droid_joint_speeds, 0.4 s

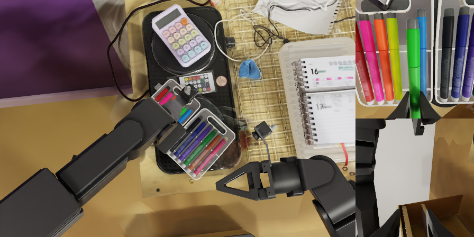R joints -36 19 20 -112 -111 -53 68, 395 -24 217, -1 97 -25, 0 -25 -97, 29. L joints 89 -22 -105 75 94 2 -69, 535 80 102, 6 -8 -99, -78 -63 0, 11. Camera 385 66 899, 21 -3 -98, -12 -99 0

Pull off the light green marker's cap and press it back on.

[0.00, 0.00, 0.00, 0.00, 0.00, 0.00, 0.00, 0.70, 0.01, 0.00, -0.05, 0.02, 0.02, 0.02, 0.04, 0.94]
